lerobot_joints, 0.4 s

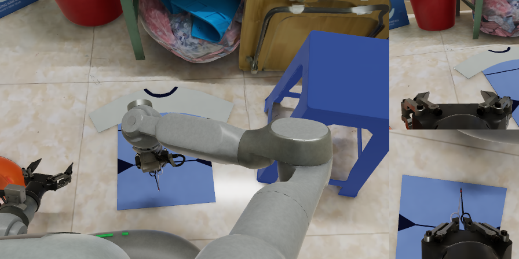R joints -3 60 -65 87 -47 32 -63, 391 -86 142, -1 0 -100, -18 98 0, 8. L joints 83 -74 -23 -93 -11 12 0, 435 214 138, 82 -13 -56, -17 -99 -2, 97. Camera 24 -187 1167, 44 -2 -90, -4 -100 0
{"right_j1.pos": -2.7, "right_j2.pos": 60.1, "right_j3.pos": -64.7, "right_j4.pos": 87.2, "right_j5.pos": -47.2, "right_j6.pos": 32.3, "right_j7.pos": -63.3, "right_grip.pos": 8, "left_j1.pos": 83.0, "left_j2.pos": -74.0, "left_j3.pos": -22.8, "left_j4.pos": -93.4, "left_j5.pos": -11.1, "left_j6.pos": 12.1, "left_j7.pos": 0.1, "left_grip.pos": 100}

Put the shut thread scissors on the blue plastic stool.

{"right_j1.pos": 4.8, "right_j2.pos": 52.2, "right_j3.pos": -67.1, "right_j4.pos": 94.1, "right_j5.pos": -46.6, "right_j6.pos": 41.7, "right_j7.pos": -60.2, "right_grip.pos": 0, "left_j1.pos": 83.0, "left_j2.pos": -74.0, "left_j3.pos": -22.8, "left_j4.pos": -93.4, "left_j5.pos": -11.1, "left_j6.pos": 12.1, "left_j7.pos": 0.1, "left_grip.pos": 100}
